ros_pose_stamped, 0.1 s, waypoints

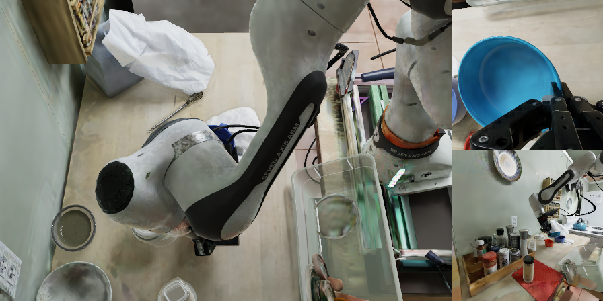R 390 223 127, -39 -22 -89, 1 97 -24, 4. Camera 375 600 1012, 1 -53 -85, -100 -1 0
pose: {position: {x: 0.3900, y: 0.2229, z: 0.1271}, orientation: {x: -0.028, y: -0.973, z: 0.118, w: 0.199}}
gripper: {position: 0.0039}

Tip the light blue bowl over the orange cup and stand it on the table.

pose: {position: {x: 0.3404, y: 0.1726, z: 0.1271}, orientation: {x: -0.067, y: -0.988, z: 0.134, w: 0.045}}
gripper: {position: 0.0003}
